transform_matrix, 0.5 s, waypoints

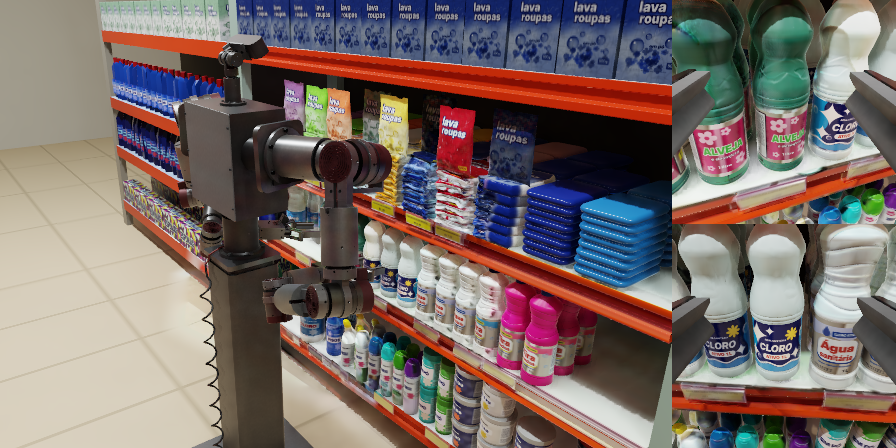R 248 -232 191, 99 8 -14, 8 -100 -1, 76. L 278 102 191, 94 -32 -11, -32 -95 1, 73. Camera -766 -1443 892, 55 76 -34, 81 -59 0
right matrix: 0.144 0.081 0.986 0.248 0.002 -0.997 0.082 -0.232 0.990 -0.010 -0.143 0.191; gripper: 0.076
left matrix: 0.109 -0.323 0.940 0.278 -0.026 -0.946 -0.323 0.102 0.994 0.011 -0.111 0.191; gripper: 0.073

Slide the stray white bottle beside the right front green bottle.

right matrix: 0.143 0.082 0.986 0.247 0.001 -0.997 0.082 -0.234 0.990 -0.011 -0.143 0.189; gripper: 0.077
left matrix: 0.129 -0.262 0.956 0.249 -0.032 -0.965 -0.260 0.154 0.991 0.003 -0.132 0.191
